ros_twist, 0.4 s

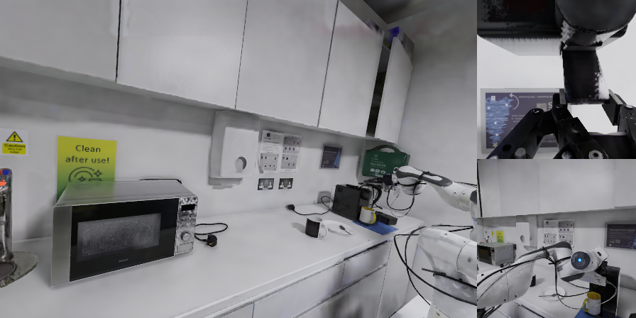R 609 -574 312, 95 8 -31, -8 100 0, 44. Camera -119 965 501, 86 -50 -10, -49 -86 12

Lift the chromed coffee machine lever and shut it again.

twist: {linear: {x: 0.031, y: 0.002, z: 0.012}, angular: {x: 0.00, y: 0.07, z: 0.00}}
gripper: {position: 0.004}
